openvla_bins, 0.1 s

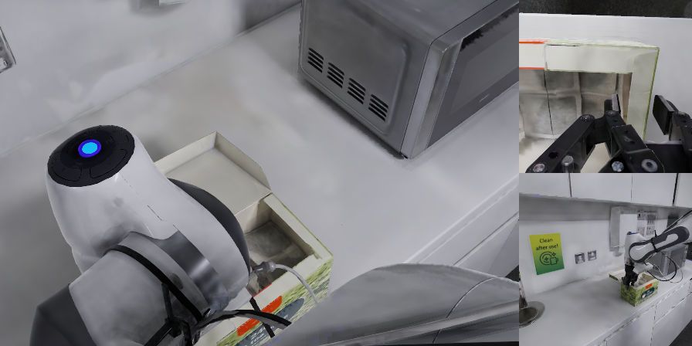R -126 195 731, 1 62 79, -77 50 -39, 40. Camera 805, 0 -61 -79

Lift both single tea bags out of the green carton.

131 117 118 128 128 128 114
